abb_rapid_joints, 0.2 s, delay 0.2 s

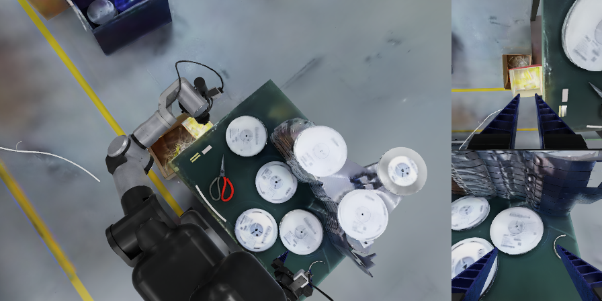R joints 49 -21 13 -142 -8 31 -87, 230 -227 121, 78 11 -62, 12 -99 -2, 103. L joints -12 49 8 -91 49 94 95, 328 446 96, 11 -2 -99, -9 -100 1, 29. Camera 186 140 1320, 10 11 -99, 74 -67 0
T_ROB_R: MoveAbsJ [48.7,-20.7,13.0,-141.8,-7.7,31.5,-87.1], vmax, fine, tool0;
T_ROB_R: g_MoveTo 103.4;
T_ROB_L: MoveAbsJ [-12.2,49.2,7.6,-91.1,48.7,93.6,94.5], vmax, fine, tool0;
T_ROB_L: g_MoveTo 28.8;

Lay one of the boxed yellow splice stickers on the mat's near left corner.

T_ROB_L: MoveAbsJ [-18.7,49.0,-1.9,-74.5,48.3,88.3,98.8], vmax, fine, tool0;
T_ROB_L: g_MoveTo 28.1;
